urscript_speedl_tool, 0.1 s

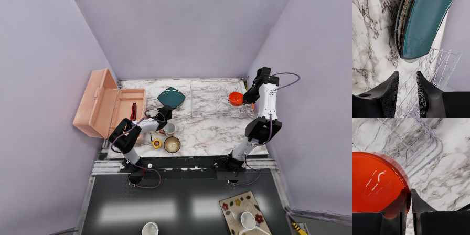R 439 729 524, 14 94 30, 66 13 -74, 6. L -51 868 553, 0 57 82, 2 -82 57, 26. Camera 950, 0 87 49, 100 0 0

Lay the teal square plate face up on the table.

speedl(in_tool([0.035, 0.063, -0.002, -0.12, 0.09, 0.30]), a=5) # right
rq_move(255) # right
speedl(in_tool([0.001, 0.006, 0.001, 0.00, 0.00, 0.00]), a=5) # left
rq_move(181) # left
